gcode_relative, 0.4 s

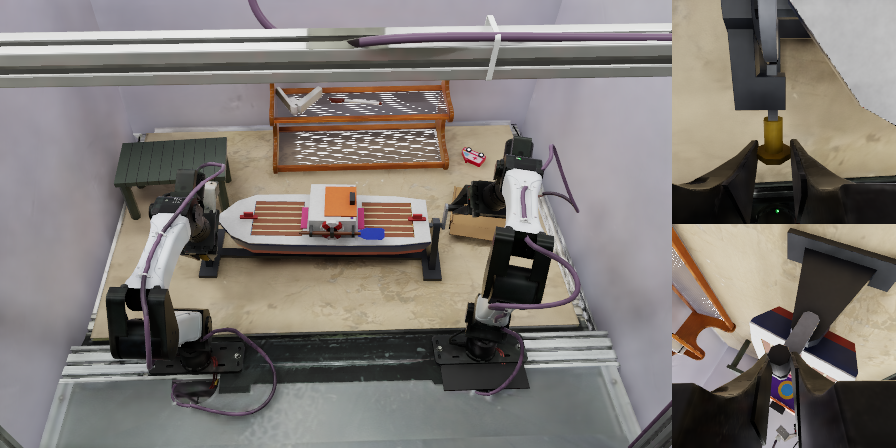R 269 -284 179, 44 23 -87, -89 5 -44, 17. L 199 293 126, 48 -2 -88, -5 -100 0, 26. Camera -638 29 1172, 66 -2 -75, -4 -100 0

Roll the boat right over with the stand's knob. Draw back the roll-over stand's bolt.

T1 G91 G1 X0.2 Y0.7 Z-0.1 A0.0 B0.0 C0.0 S0.0
T2 G91 G1 X-0.5 Y0.1 Z0.0 A0.0 B0.1 C0.0 S0.0
